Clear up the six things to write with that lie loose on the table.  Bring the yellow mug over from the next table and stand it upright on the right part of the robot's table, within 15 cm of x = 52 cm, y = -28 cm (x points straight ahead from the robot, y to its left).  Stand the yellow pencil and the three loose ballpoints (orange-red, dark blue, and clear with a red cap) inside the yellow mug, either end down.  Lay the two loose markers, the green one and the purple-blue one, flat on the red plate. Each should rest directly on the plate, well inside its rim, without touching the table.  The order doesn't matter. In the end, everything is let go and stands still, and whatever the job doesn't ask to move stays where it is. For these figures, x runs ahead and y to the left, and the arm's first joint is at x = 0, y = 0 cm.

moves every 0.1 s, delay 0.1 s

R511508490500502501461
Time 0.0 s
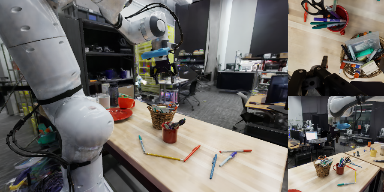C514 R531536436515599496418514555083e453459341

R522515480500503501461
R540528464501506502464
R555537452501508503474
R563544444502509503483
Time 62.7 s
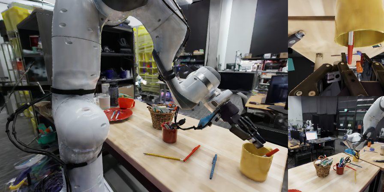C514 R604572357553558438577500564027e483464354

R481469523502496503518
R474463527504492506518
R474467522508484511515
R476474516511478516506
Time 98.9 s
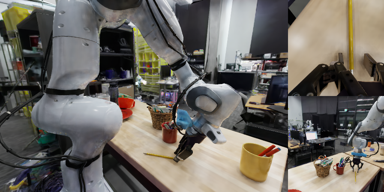C514 R536603381452587514528500596037e482464358

R498501499
R498500500
hold
hold
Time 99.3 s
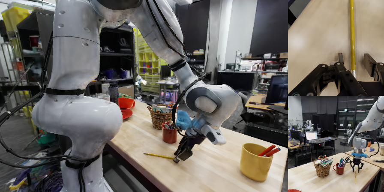C514 R536604380452587514528500596037e482464358

hold
R499499501500500500464
R499499501500500500463
R499499501500500500466
R500499501500500500476
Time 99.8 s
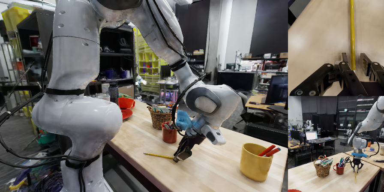C514 R536604380452587514528500596020e482464358

R499499500500500500486
R499499500500500500494
R499499500500500500495
R500499500500500500495
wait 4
R504486498
R509473497
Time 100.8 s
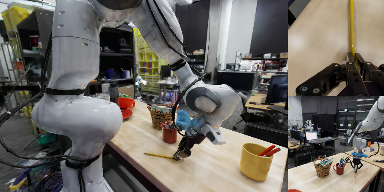C514 R536603381452587514528500596006e481464357

R527462491
R544453487
R556449479499504499495
R562450471497506497495
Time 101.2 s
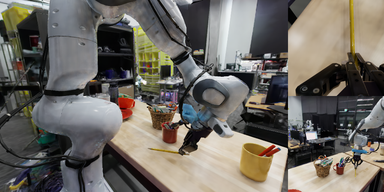C514 R543594379454587516528498596006e481462352

R560450461493512491495
R557449454490519486495
R555444454487524483495
R555440458488528479495
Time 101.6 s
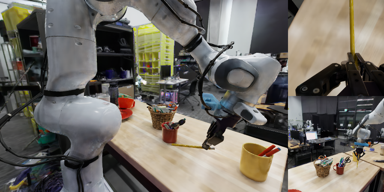C514 R560583369464592515537500593006e481462348

R558437467487530478495
R561436475486531477495
R565438486483531479495
R568442493479530481495
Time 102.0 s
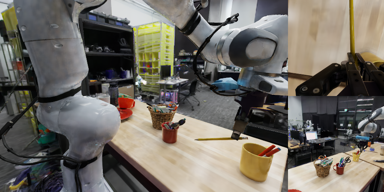C514 R581563356493599508565499576006e473460332

R565452498478527485495
R562461500477524489495
R551475499480519493495
R540485497482515497495
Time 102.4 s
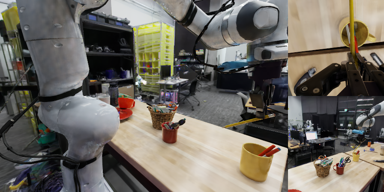C514 R598546356512599494583494556006e474460335

R524495496486510500495
R513500495489506502495
R506502496492503503495
R502502496493502504495
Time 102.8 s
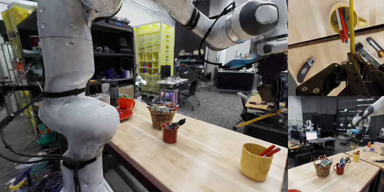C514 R606543356515598484587495549006e478461344

R501502497494501504495
R500502499494501504495
R501502500495501503495
R502502501496500502495
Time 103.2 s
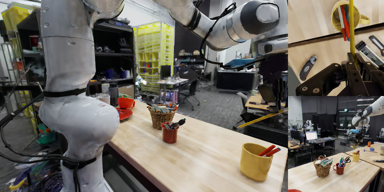C514 R606543355512597481588498548006e480461346

R502502500
hold
hold
R499498500
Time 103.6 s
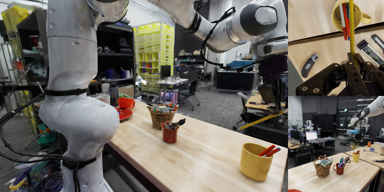C514 R607544355511597477588501547006e481462349

R498498501
R498499502
R497500502
R497500502
R499498500495500496495
R500496497489500493495
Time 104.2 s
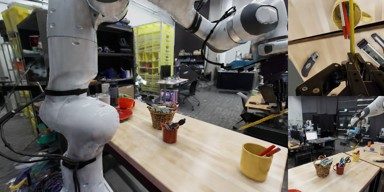C514 R607543354511597477588501547006e481462349

R501497497479500487495
R501501499473499483495
R496520511473499483495
R492538521475498483495
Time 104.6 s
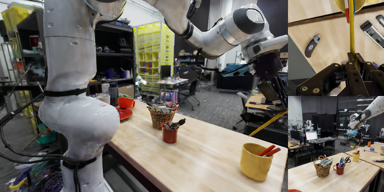C514 R608540351521586454589503546006e480462349

R490553523483498488495
R492561520489498491495
R496557513494498495495
R500549507497498497495
